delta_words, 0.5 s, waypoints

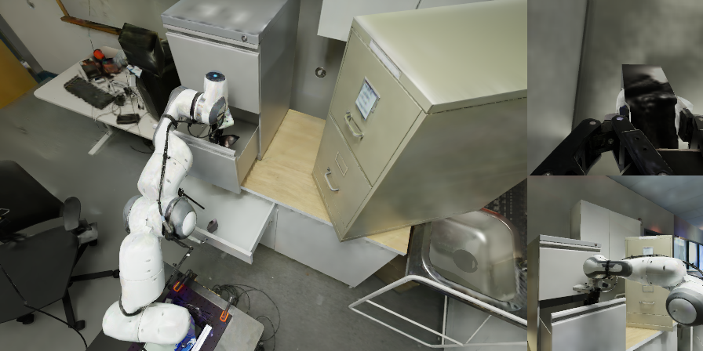R -212 884 800, -12 99 3, 25 0 97, 36. Camera 1116, 0 82 57, 100 0 0

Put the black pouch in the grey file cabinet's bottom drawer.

R left 6 down 64 near 7 tipnear 5 tipleft 6 close 36
